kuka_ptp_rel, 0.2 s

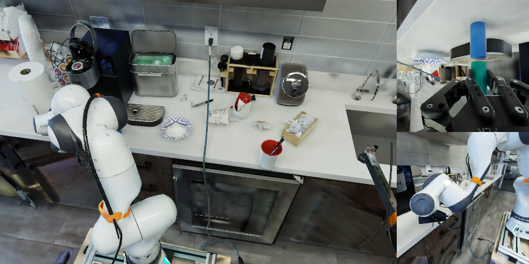R joints 40 29 13 -108 -75 101 137, 542 325 96, 66 -62 -43, 69 73 1, 28. Camera -344 -265 1112, 65 14 -75, 20 -98 0

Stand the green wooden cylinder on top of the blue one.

PTP_REL {A1 0.14, A2 -0.04, A3 -0.18, A4 0.00, A5 0.09, A6 0.07, A7 -0.06}
GRIP(0.3)
